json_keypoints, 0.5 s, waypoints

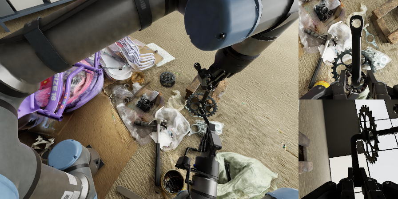R 445 -28 295, 88 46 14, -7 -15 99, 13. L 480 61 442, 12 16 -98, 90 -44 4, 34. Camera 135 -7 779, 40 39 -83, 71 -71 1
{"right": {"points": [339.6, -83.6, 279.3, 446.0, -25.6, 279.4, 443.6, -30.4, 311.5]}, "left": {"points": [464.7, 42.3, 559.1, 503.9, 49.3, 442.7, 455.1, 72.9, 440.3]}}

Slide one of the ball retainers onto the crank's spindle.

{"right": {"points": [339.6, -83.6, 279.3, 445.5, -26.6, 285.7, 444.0, -29.5, 305.5]}, "left": {"points": [450.3, 7.4, 515.5, 487.9, 50.8, 409.7, 470.0, 59.6, 408.8]}}
